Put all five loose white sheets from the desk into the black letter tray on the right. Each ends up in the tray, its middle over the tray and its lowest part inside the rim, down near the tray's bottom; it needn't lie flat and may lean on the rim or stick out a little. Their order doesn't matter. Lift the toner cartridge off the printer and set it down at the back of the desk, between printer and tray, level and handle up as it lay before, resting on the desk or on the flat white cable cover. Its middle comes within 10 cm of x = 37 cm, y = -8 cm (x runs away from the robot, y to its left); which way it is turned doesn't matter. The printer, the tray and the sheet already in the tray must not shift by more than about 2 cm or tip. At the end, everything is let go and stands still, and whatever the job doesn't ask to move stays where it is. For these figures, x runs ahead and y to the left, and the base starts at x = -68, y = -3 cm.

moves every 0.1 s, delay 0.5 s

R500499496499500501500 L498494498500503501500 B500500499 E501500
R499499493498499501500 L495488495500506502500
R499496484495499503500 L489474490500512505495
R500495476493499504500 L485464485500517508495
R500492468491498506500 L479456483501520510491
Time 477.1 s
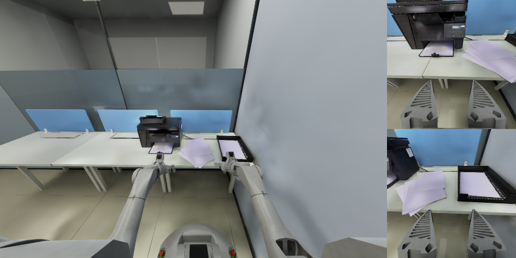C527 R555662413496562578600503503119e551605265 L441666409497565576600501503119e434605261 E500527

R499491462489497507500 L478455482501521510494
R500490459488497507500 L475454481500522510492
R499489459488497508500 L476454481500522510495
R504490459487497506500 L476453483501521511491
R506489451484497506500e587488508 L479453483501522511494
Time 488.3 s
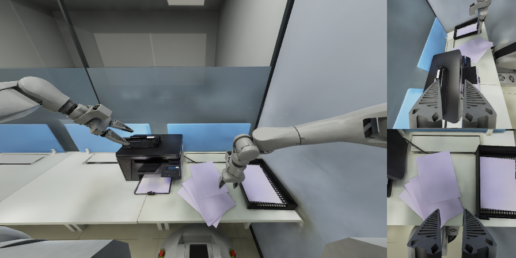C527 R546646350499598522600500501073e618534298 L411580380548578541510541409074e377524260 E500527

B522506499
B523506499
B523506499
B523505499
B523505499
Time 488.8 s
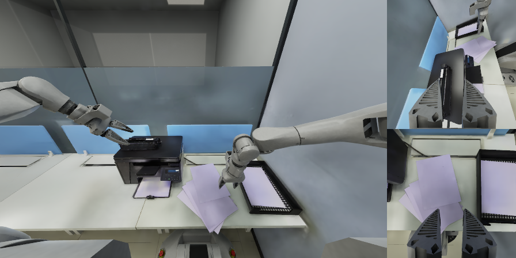C527 R545647349499598522600500501073e618535297 L411581379548578541510541409074e377525259 E500527

B522505499
B522505499
B522505499
B522505498
B522505498
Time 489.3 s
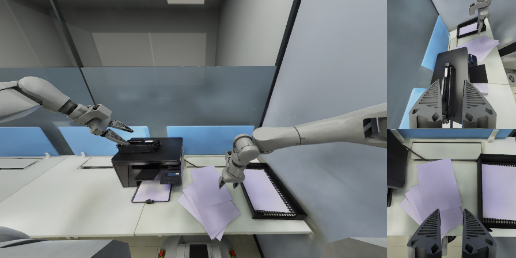C527 R546644350499598522600500502073e619532299 L411579380547578541510541409074e378523260 E500527

B523505499
B523506499
B523506499
B518505499
B513504499
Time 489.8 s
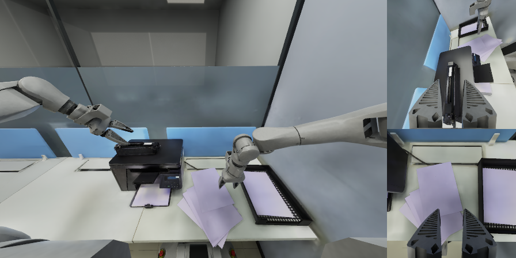C528 R544651349499598522600500503073e617539298 L409586377547578541511541410074e377530256 E500527

B508503499
hold
hold
hold
hold
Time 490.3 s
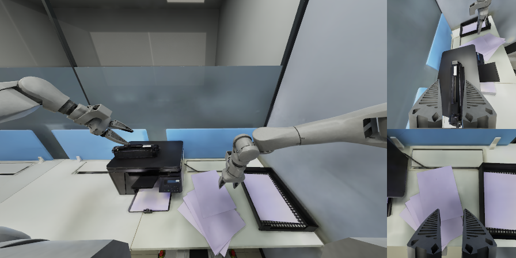C527 R547641350499598522600500502073e620529299 L412576379547578541511541410074e380520258 E500527

R502505504499498500493
R505511509498496500493
R511524520496492499479
R517536528494488499483e480496524
R519538528493487498479e475498527
R517530530495488498489
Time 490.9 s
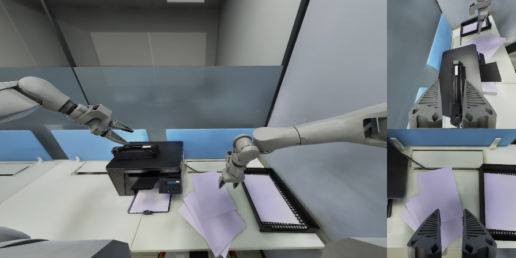C527 R549646351499598521600500502071e621533300 L414580380547578541510541409074e381524259 E500527

R510522520496492499490
R505515510497495499500
R500507505499497500500
R498502502
R497500501
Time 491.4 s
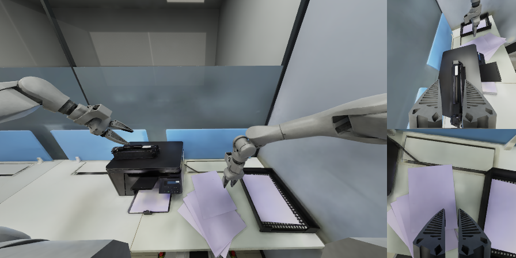C527 R555659362497599513598500518037e614533307 L414580380547578541510541409074e381524259 E500527

R498499502
R498499502
R498499502
hold
hold
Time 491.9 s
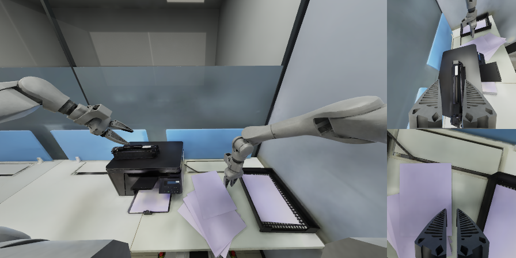C527 R558664366498600509597500524030e609536311 L414580380547578541510541409074e381524259 E500527

hold
R498508500
R497516501
R497523501
R498526501
R499520499
R500514499
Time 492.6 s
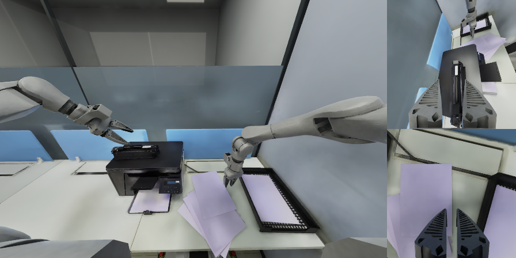C527 R558665366497600509597500525030e609537311 L414580380547578541510541409074e381524259 E500527

R500507500
R501503500
hold
hold
hold
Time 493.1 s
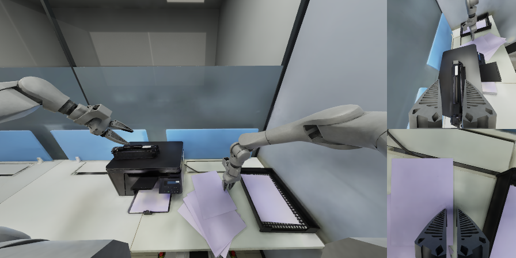C527 R557674366497600509597500525030e606541312 L414580380547578541510541409074e381524259 E500527

R501502500
R501502500
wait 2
R500506500500500500483
R500506500500500500483
R500506499500500500493
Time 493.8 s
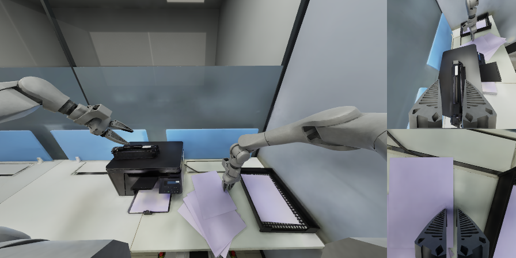C527 R556675366497599510597500525030e606542312 L414580380547578541510541409074e381524259 E500527

R501503499
R501502499
hold
R500502499
R501504499
R501504499499500500488
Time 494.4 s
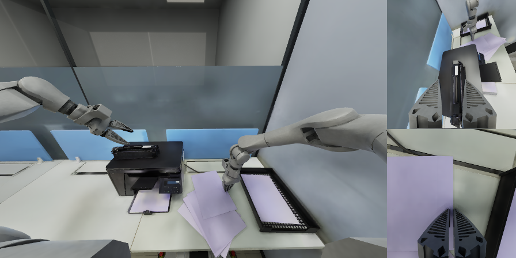C527 R556677367497599510597501524012e605543312 L414580380547578541510541409074e381524259 E500527

R501502499499500499488
R500502498500499499493
R500501498500500500493
R500501498500500500493
R501501498
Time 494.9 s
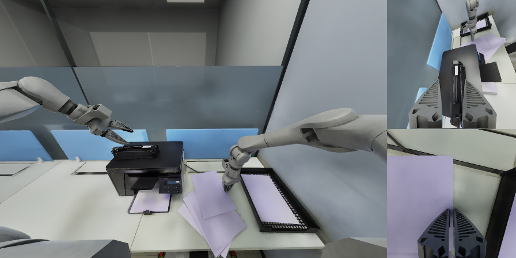C527 R556678367497599510597501524010e605543312 L414580380547578541510541409074e381524259 E500527

R500501498
R500500498
R500499497
R500500500
R500500500
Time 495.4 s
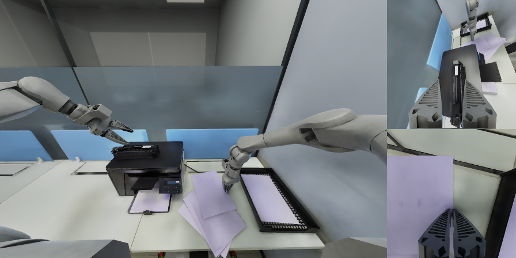C527 R556678367497599510597500525008e605544313 L414580380547578541510541410074e381524259 E500527

hold
hold
hold
hold
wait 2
R500493499
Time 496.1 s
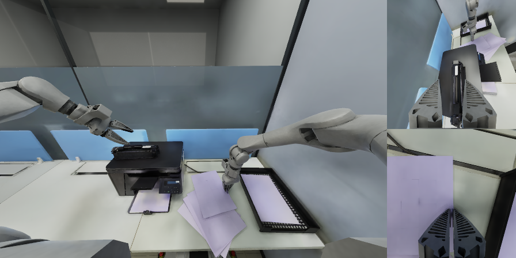C527 R556678367497599510597500525008e605543313 L414580380547578541510541410074e381524259 E500527

R500486499
R502470499
R504457499501501500493
R514446496501505500493
R523442491500509500493
R524448491500509500493e529481474
R520456494501507501493e523485476
R512470496501505501493
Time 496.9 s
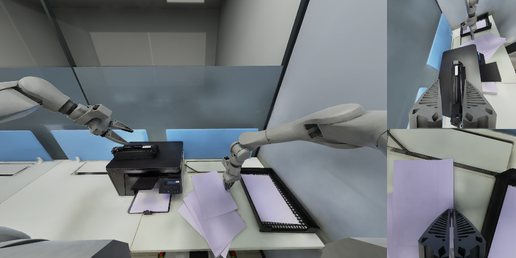C527 R557668366498600510597500524008e609538310 L414580380547578541510541410074e381524259 E500527

R509481499501503500493
R504491500
R501497499
hold
hold
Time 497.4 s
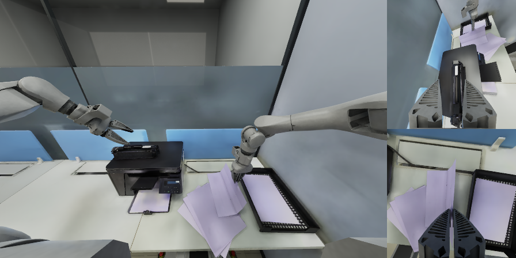C527 R566647362499600509599500513008e619529303 L414580380547578541510541409074e381524259 E500527

hold
hold
hold
hold
hold
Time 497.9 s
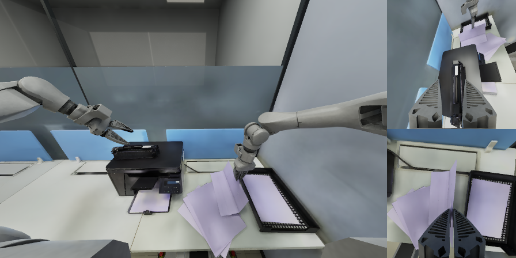C527 R568644361499600510599500511008e621527300 L414580380547578541510541409074e381524259 E500527

hold
R507497497
R514494495500502500493
R531487489500505500493
R544481483500506500493
R553481483501507500493
R556483485501508500493e519498457
R559492490501505497493e512498468
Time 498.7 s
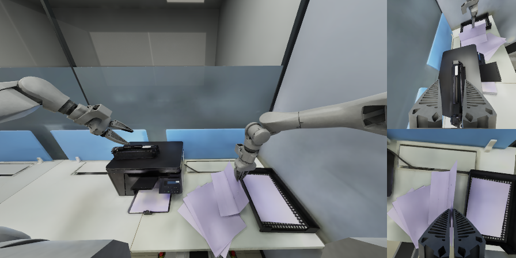C527 R570643360499600510600500510008e623527296 L414580380547578541510541409074e381524259 E500527

R559494501502501494493
R560505502501500493493
R561514499500501493493
R558524498500501493493
R555531496499501494493
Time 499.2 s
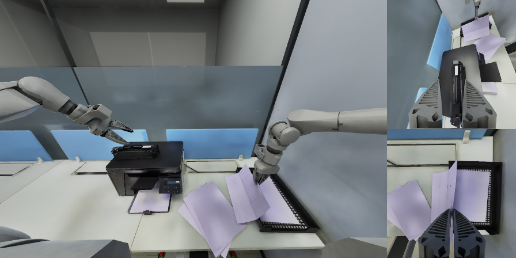C527 R593638351501600508600499500008e631527282 L414580380547578541510541409074e381524259 E500527

R551538495499500494493
R551542495499500494493
R537542496499500496493e497504510
R526539497499501497493e496503513
R513528504
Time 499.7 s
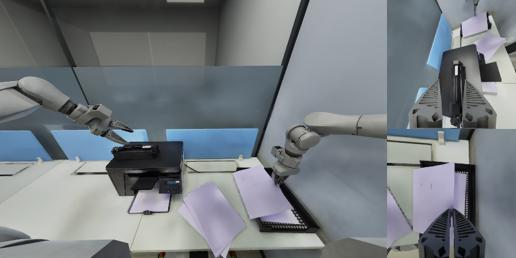C527 R622643353513599511599487499008e633529276 L414580380547578541510541409074e381524259 E500527

R506524502
R502518498
R502511499
R502505500
R502502501
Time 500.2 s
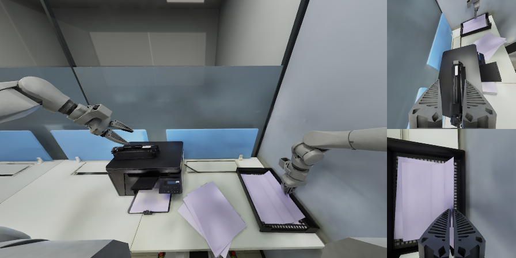C527 R640661351520598510598481498008e632532279 L414580380547578541510541409074e381524259 E500527

R502501501
R502500501
R502500501
R502500501
hold
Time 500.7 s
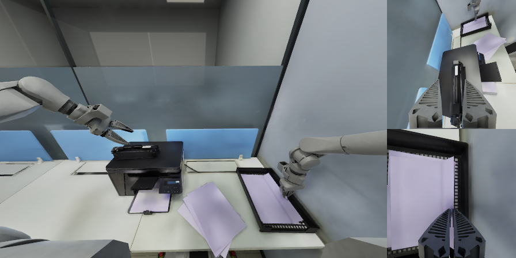C527 R640667351520597510598480498008e631534281 L414580380547578541510541409074e381524259 E500527

R501500501500499500514
R500500501500499500514
R500500500500500500513
hold
hold
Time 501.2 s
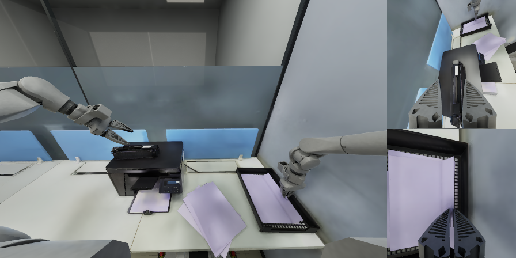C527 R641668351520597510598480498008e631534281 L414580380547578541510541409074e381524259 E500527

hold
hold
R499492500
R498484500
R491470500
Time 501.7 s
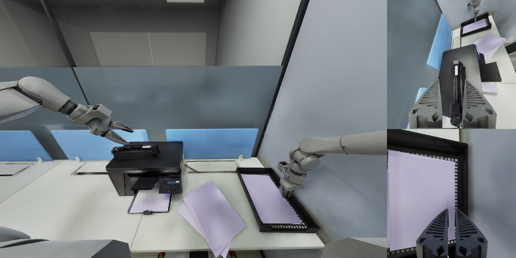C527 R641668351520597510598480499021e631534281 L414580380547578541510541409074e381524259 E500527

R485461500
R466473499500493502500
R450489498499487504500
R441501494499485505506
R439505493499485504506
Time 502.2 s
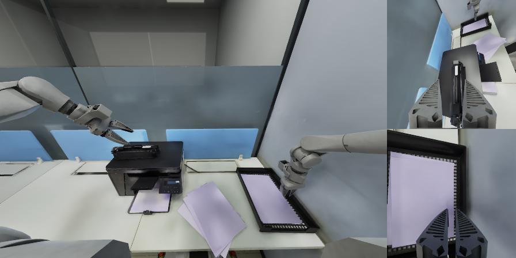C527 R641664351521597510598479499021e631533280 L414580380547578541510541409074e381524259 E500527

R437506493499485504507
R437507492498485504500
R436507492498485505505
R435507494499485505500
R435507493499485505505
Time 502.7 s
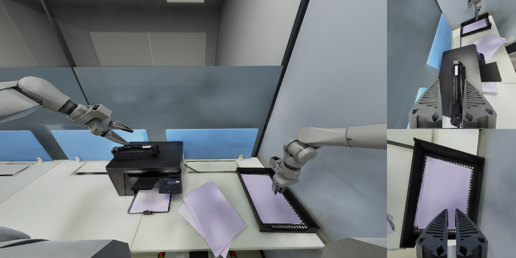C527 R620656349514598511598484515024e632531278 L414580380547578541510541409074e381524259 E500527

R434507493498485505500
R436507493498486504505
R439507492498486504500
R450506492499488504500e485510521
R458505493499490503500e487511516
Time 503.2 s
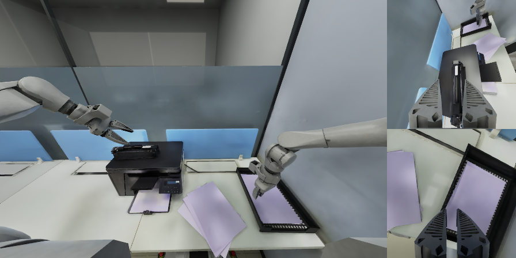C527 R590660345505599511592491539032e629530287 L414580380547578541510541409074e381524259 E500527

R474505493499494502500
R483503495499496501500
R491500499
R495499501
R497499501
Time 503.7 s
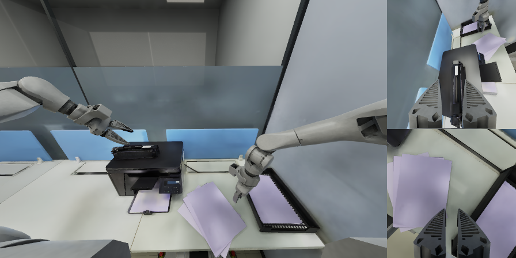C527 R560662342495599509581499559037e621531299 L414580380547578541510541409074e381524259 E500527

R497499501
R497499501
R498499501
R498499501
hold
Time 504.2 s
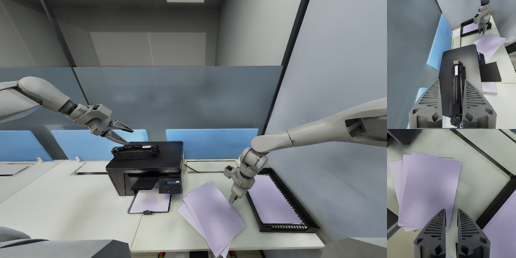C527 R557663341494600508578500562037e619533302 L414580380547578541510541409074e381524259 E500527

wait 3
R499509499
R499518498
R499526498
R500529497
R501523497
R502516497
R502509498
R502504499
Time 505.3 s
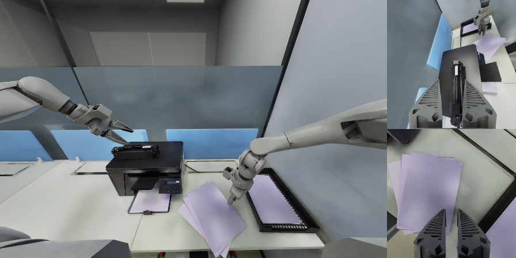C527 R555669341493599508579500562037e618535303 L414580380547578541510541409074e381524259 E500527

R502502499
R503501499
R503501499
R502501499
R502501499
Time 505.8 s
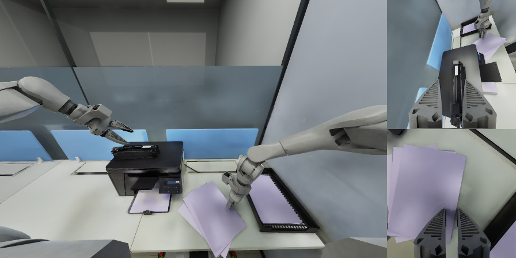C527 R555675341493599508579500562037e616539304 L414580380547578541510541409074e381524259 E500527

R502501499
hold
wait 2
R500502500
hold
hold
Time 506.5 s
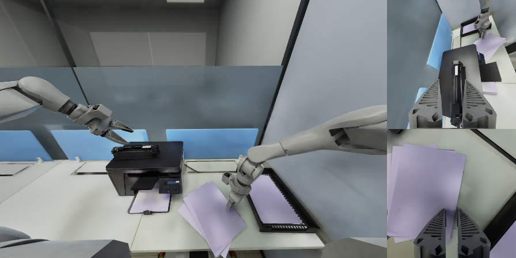C527 R555675341494599508578500562037e616539304 L414580380547578541510541409074e381524259 E500527

hold
R500506500500501500476
R500506500500501500476
R500505500500500500490
R501502500
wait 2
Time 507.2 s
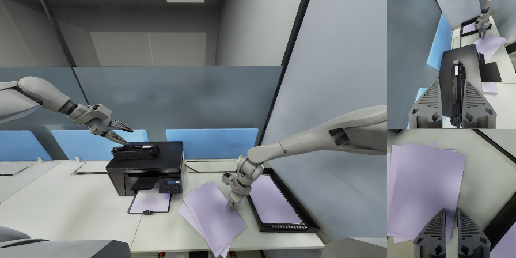C527 R555676340494599508579500562030e616539304 L414580380547578541510541409074e381524259 E500527

hold
R501500500
R501499500500500500488
R501499500500500500488
R501500500500500500491
R501500500500500499491
R501500500500500499491
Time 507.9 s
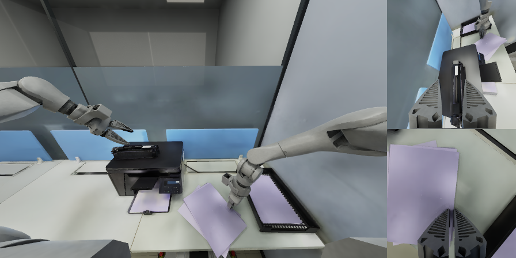C527 R555677340494599508579500562012e616540304 L414580380547578541510541409074e381524259 E500527

hold
hold
hold
hold
R500500500
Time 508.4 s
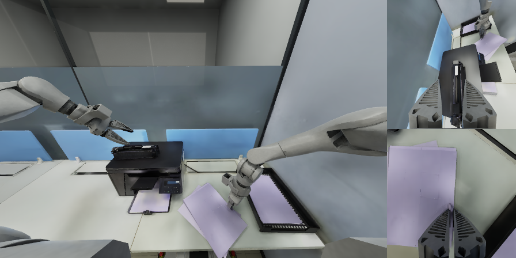C527 R555677340494599508579500562009e616540304 L414580380547578541510541410074e381524259 E500527

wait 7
R500493500
R500486500
R501469500500501500492
R503456501500503501492
R512446505501511501492
R521442508501520501492
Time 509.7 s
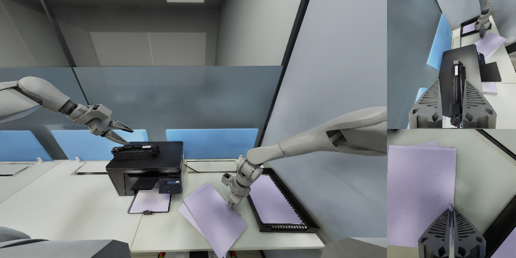C527 R556677340494600508579500562009e616539304 L414580380547578541510541410074e381524259 E500527

R522449509501520501492e521488470
R520458507501516500492e517492474
R512471504501510501492
R506481504501506501492
R502490502501503500492
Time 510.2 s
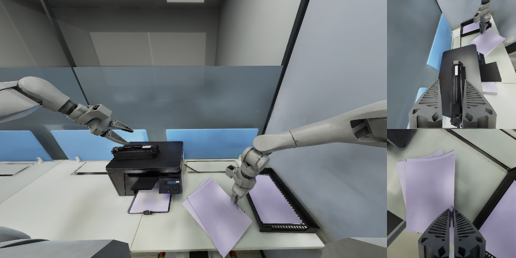C527 R560657340495600508588500548009e622532298 L414580380547578541510541409074e381524259 E500527

R500496500
R498499499
R498500499
R498500499
R498500499
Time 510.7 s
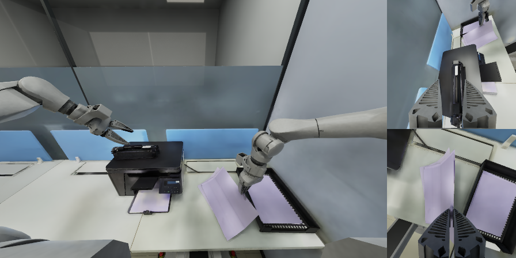C527 R567644342497600509595500532009e627528290 L414580380547578541510541409074e381524259 E500527

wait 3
R507497500500503501492
R515494501500506501492
R532487503502512500492
R546481505503518500492
R554481506504521501492e514506453
R558484506504522501492e509511454
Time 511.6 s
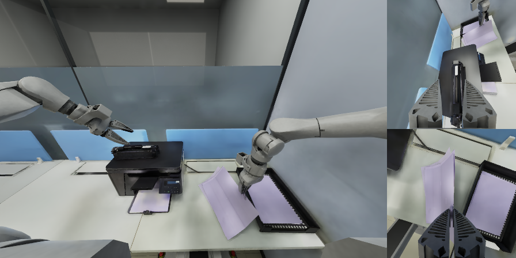C527 R568643342497599510595500531009e629528287 L414580380547578541510541409074e381524259 E500527

R560487513504513497492
R561497508502505494492
R562509501500500492492
R561507509502500492492
R558516507502500493492
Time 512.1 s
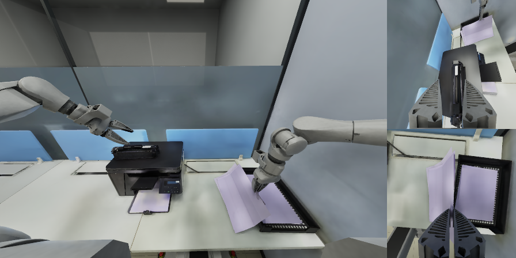C527 R586638342499599512600500506009e633530273 L414580380547578541510541409074e381524259 E500527

R555525503501500494492
R552532502501501494492
R551539498500501494492
R538541495499500495492
R527539495499500496492
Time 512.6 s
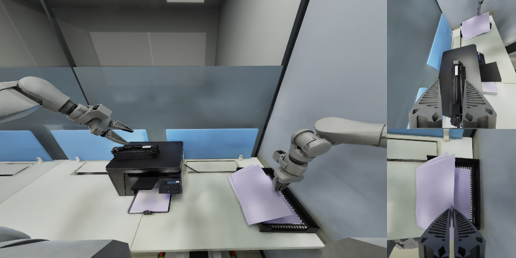C527 R616642343511598514599489499009e634532265 L414580380547578541510541409074e381524259 E500527

R514532496
R507526497
R503516500
R502510501
R501504502
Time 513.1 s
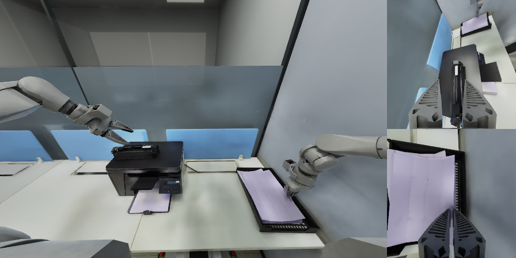C527 R638660345519597516598481498009e634532266 L414580380547578541510541409074e381524259 E500527

R500501502
R500499503
R500498503
R500498503
R500499503
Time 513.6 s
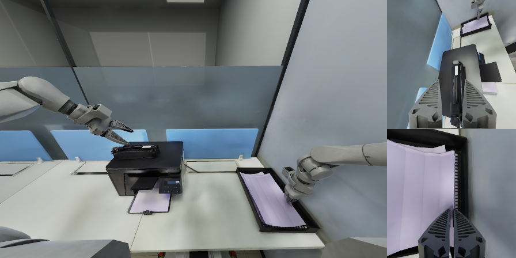C527 R640668343521597515598479499009e634532270 L414580380547578541510541409074e381524259 E500527

R500499502
hold
R501500501500500500514
R501500501500500500514
R500500500500500500512
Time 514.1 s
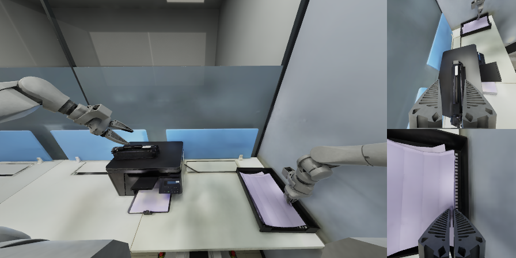C527 R640668343521597515598479499009e634532270 L414580380547578541510541409074e381524259 E500527

hold
hold
hold
hold
R499491500
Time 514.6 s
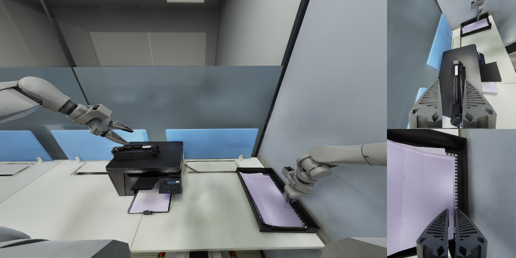C527 R640668344521597515598479498020e634532271 L414580380547578541510541409074e381524259 E500527

R498482500
R490465501500500502500
R483455499499500503500
R463458502500500508510
R449468503501500512510
